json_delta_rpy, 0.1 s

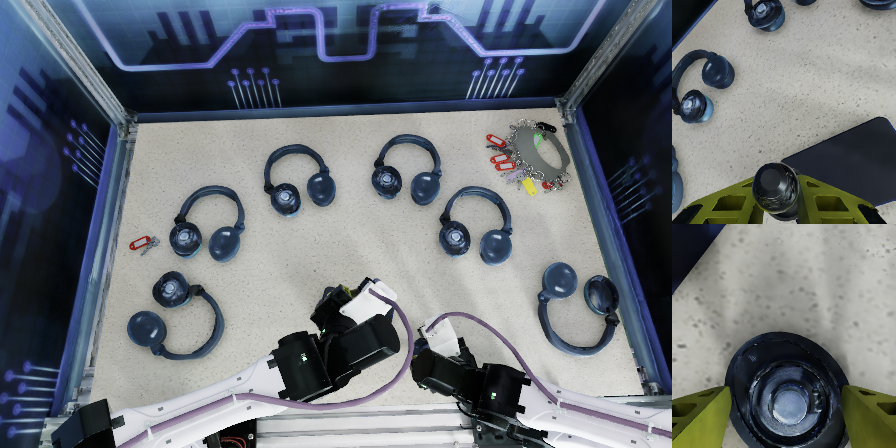R 135 -144 18, 44 17 -88, 34 -94 -1, 58. L 223 22 170, 73 -18 -66, -56 -72 -42, 16. Camera 38 42 917, 40 0 -92, -4 -100 -1

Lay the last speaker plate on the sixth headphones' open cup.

{"left": {"position": {"x": 0.0, "y": 0.9, "z": -2.6}, "grip": 0.00}}
